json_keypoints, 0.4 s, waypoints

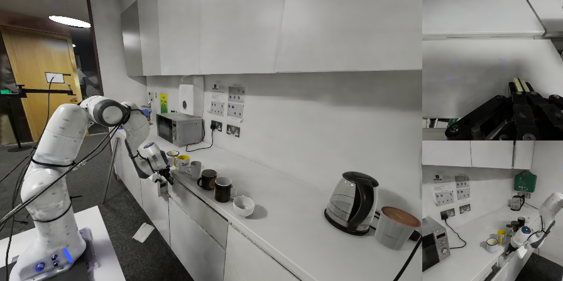R 579 144 -86, 40 0 -92, 0 100 1, 1. Camera 74 -788 571, 64 70 -31, 74 -67 4
{"arm": {"points": [531.5, 142.9, 23.5, 579.4, 132.8, -86.5, 579.4, 154.2, -86.4]}}

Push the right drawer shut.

{"arm": {"points": [497.4, 150.1, 15.4, 545.3, 138.8, -94.5, 545.4, 160.4, -94.6]}}
